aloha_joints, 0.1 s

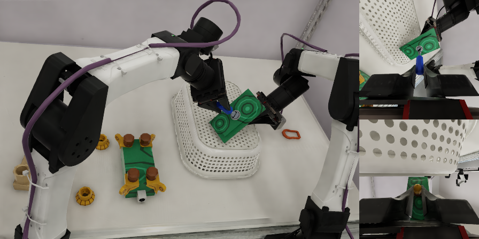R joints -5 118 90 -84 -42 58, 314 -194 127, -23 69 -69, -95 -32 0, 22. L joints -47 105 96 -35 16 -45, 282 -100 215, 26 -70 -66, -26 -71 65, 21. Camera -249 190 731, 66 -24 -71, -15 -97 19
[-0.822, 1.835, 1.673, -0.603, 0.283, -0.781, 0.23, -0.094, 2.067, 1.569, -1.462, -0.736, 1.005, 0.24]

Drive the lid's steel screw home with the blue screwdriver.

[-0.822, 1.859, 1.685, -0.592, 0.285, -0.780, 0.00, -0.094, 2.067, 1.569, -1.462, -0.736, 1.005, 0.00]
